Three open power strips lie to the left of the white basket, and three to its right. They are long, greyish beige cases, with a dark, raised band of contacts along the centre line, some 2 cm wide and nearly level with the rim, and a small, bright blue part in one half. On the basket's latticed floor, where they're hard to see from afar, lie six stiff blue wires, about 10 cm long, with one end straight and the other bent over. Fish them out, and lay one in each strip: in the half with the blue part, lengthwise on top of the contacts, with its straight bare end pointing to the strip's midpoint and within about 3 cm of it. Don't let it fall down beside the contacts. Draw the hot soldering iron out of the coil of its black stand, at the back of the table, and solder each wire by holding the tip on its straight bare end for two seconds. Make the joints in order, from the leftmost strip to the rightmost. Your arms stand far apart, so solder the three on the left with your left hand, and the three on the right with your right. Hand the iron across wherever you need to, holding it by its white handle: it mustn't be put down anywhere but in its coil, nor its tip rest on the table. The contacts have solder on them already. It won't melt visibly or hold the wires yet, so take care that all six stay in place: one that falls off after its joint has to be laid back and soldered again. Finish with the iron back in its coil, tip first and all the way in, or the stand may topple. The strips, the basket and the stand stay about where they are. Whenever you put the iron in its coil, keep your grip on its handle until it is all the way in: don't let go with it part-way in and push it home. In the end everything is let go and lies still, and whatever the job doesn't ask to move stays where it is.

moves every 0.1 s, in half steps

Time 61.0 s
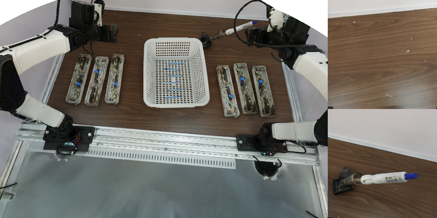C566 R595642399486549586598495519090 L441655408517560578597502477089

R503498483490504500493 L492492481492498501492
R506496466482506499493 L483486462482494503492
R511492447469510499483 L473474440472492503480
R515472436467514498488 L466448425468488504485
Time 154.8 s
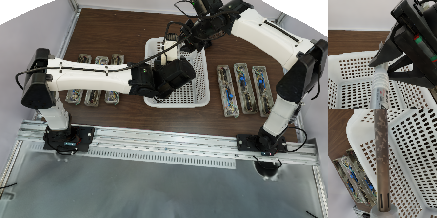C566 R515648379443581517568557454023 L512638359523535591597491479043

L506514521
L506516521
L504516524
L504516524
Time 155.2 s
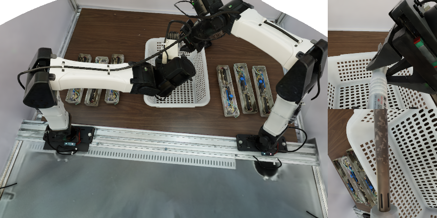C566 R515648379443581517568557454023 L513639362524535591597491478043

L504516520
L501512516
L502510510
L500510510
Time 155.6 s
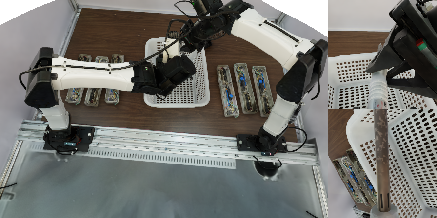C566 R515648379443581516568557454023 L513639363524535591597491478043

L500510510
L500510510
L499510508
L499506506
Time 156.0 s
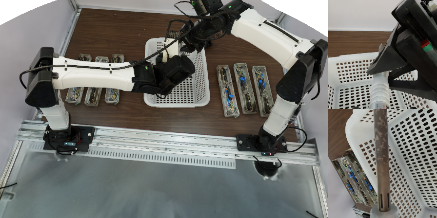C566 R515648379443581516568557454023 L513640364524535591597491478043

hold
hold
hold
hold
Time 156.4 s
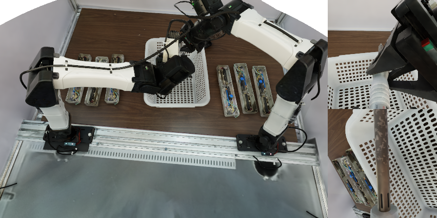C566 R515648379443581516568557454023 L513640364524535591597491478043

hold
L500500500500500500460
L500500500500500502460
L500500500500500500473
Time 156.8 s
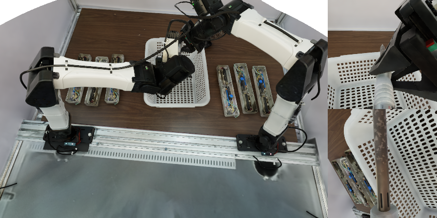C566 R516649379444581516568556454023 L513641364523535591597492478019

R496496501 L502498498500500500482
R496498501 L502498498500500500482
R496498501 L502498498500500500482
R496496501500500502522
R496496501500500502522
